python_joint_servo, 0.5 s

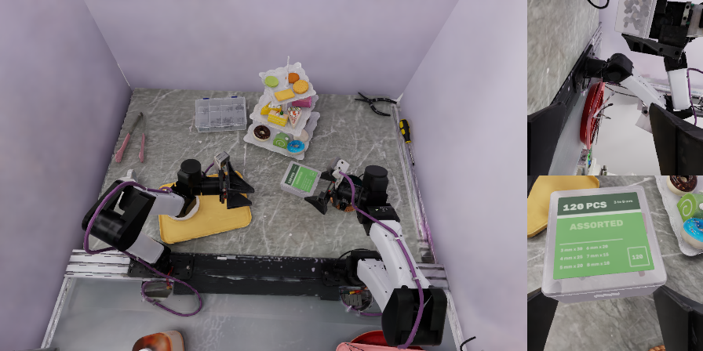R joints 2 50 25 -6 -54 -28, 236 -167 146, 47 83 -30, 88 -48 3, 90. L joints -24 89 21 51 56 -81, 204 36 134, 15 -98 -15, 9 -14 99, 80. Camera -161 -13 972, 46 1 -89, 4 -100 1
right.servo_j([0.041, 0.881, 0.434, -0.098, -0.951, -0.483])
right.gripper.move(0.090)
left.servo_j([-0.422, 1.549, 0.375, 0.896, 0.982, -1.410])
left.gripper.move(0.080)

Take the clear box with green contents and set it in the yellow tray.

right.servo_j([0.157, 0.822, 0.379, -0.131, -1.072, -0.524])
right.gripper.move(0.075)
left.servo_j([-0.477, 1.749, 0.448, 1.276, 1.138, -1.523])
